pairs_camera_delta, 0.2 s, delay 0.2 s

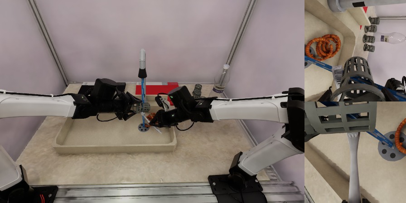R 5 96 651, -75 32 58, 65 14 75, 12. L -70 24 668, 70 5 71, 43 -83 -36, 57. Camera 638, 2 -75 -66

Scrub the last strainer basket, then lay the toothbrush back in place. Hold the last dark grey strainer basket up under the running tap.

R: position x=+5 y=+1 z=+6 rotation rx=+17.1 ry=-5.0 rz=-14.0 grip=-12 | L: position x=-1 y=+3 z=+1 rotation rx=-0.6 ry=-0.5 rz=+0.6 grip=-41
